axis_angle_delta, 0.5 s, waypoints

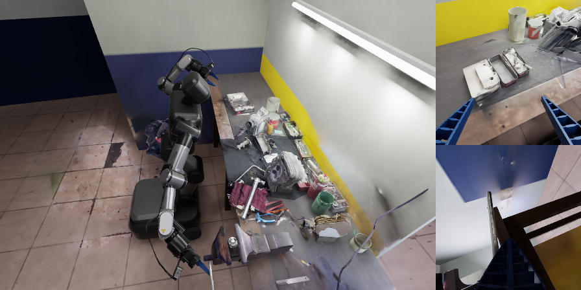R 44 -879 -12, 67 -69 -28, -1 36 -93, 0. L 245 417 223, 78 -30 -55, -37 -93 -2, 101. Camera 36 -1163 1060, 10 71 -70, 99 -14 0

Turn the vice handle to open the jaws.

right position: 0.6 -1.1 3.5; rotation: -0.69 -0.43 0.58 1.3
